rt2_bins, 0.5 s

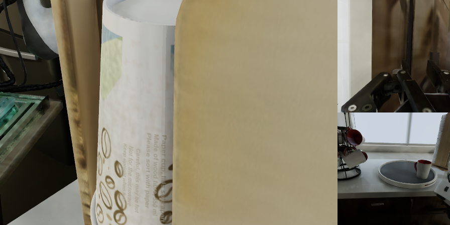R 361 61 -63, 34 -48 -81, -74 39 -55, 30. Camera 600 -618 483, -17 83 -53, 98 20 0

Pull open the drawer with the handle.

0 128 128 128 128 128 128 165
